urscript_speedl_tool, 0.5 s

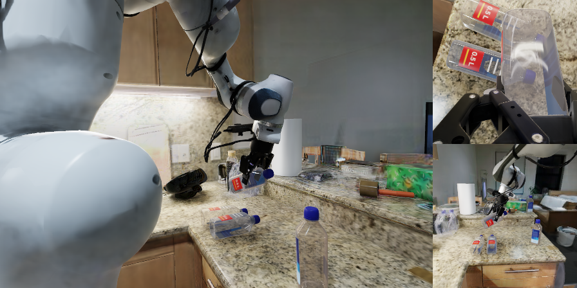R 114 175 752, -25 92 29, 76 0 65, 59. Camera 358, 0 6 100, 100 3 0

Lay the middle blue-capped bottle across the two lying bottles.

speedl(in_tool([0.045, -0.025, 0.066, -0.25, 0.56, 0.34]), a=5)
rq_move(198)
